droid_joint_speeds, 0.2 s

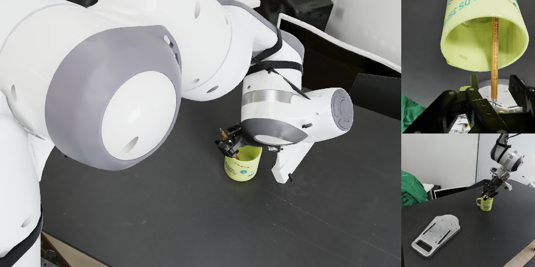R joints 7 31 -25 -117 64 120 -140, 567 -37 115, 13 60 -79, -98 21 0, 43. Camera 71 -215 876, 52 25 -82, 44 -90 0

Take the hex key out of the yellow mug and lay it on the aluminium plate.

[0.01, 0.00, -0.01, 0.00, 0.00, 0.00, 0.00, 0.50]
